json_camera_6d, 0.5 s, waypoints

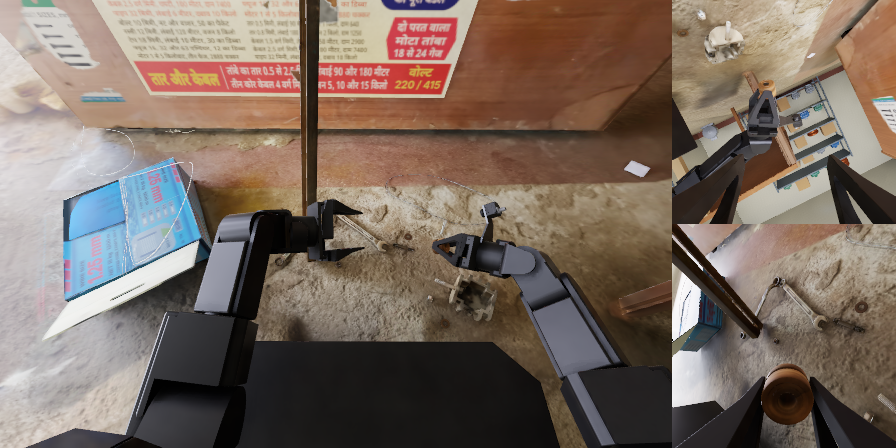R 232 51 656, -63 -12 77, 74 18 64, 34. L 41 13 582, 93 -1 38, -4 -100 8, 65. Base. Camera 802, -1 -50 -86
{"right": {"position": [0.232, 0.051, 0.656], "rotation": [0.216, -0.976, 0.026, 0.744, 0.182, 0.643], "gripper": 0.034}, "left": {"position": [0.041, 0.013, 0.582], "rotation": [-0.373, 0.093, 0.923, -0.043, -0.996, 0.083], "gripper": 0.065}, "base": [0.000, 0.000, 0.000]}

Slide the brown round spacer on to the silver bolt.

{"right": {"position": [0.150, 0.028, 0.592], "rotation": [0.229, -0.972, -0.047, 0.481, 0.071, 0.874], "gripper": 0.000}, "left": {"position": [0.040, 0.013, 0.582], "rotation": [-0.373, 0.094, 0.923, -0.047, -0.995, 0.083], "gripper": 0.061}, "base": [0.000, 0.000, 0.000]}
